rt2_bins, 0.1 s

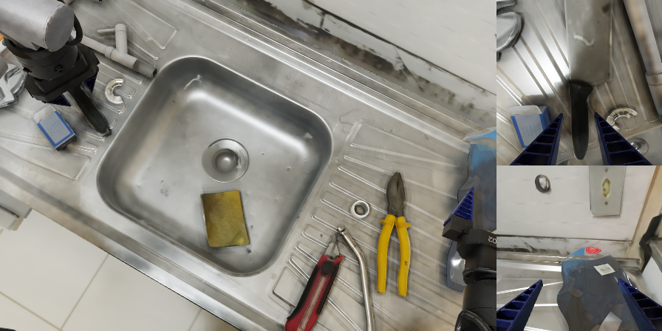R 533 -217 225, 95 15 -28, 15 -99 -4, 103. L 382 516 131, 2 7 -100, 91 -42 -2, 44. Camera 185 45 1029, 25 14 -96, 49 -87 0

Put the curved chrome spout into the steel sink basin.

0 128 128 128 128 128 128 0 128 114 131 127 128 126 145
